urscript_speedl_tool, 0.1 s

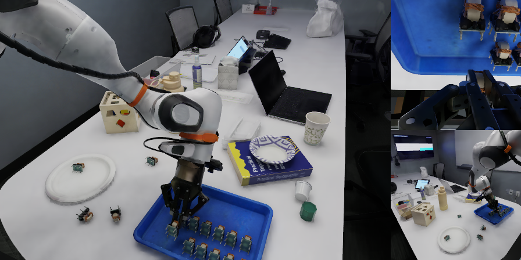R -66 569 416, -26 79 -56, 90 0 -43, 15. Camera 641, -2 56 83, 100 4 0

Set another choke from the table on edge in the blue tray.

speedl(in_tool([0.037, 0.012, 0.063, -0.03, -0.03, -0.03]), a=5)
rq_move(255)
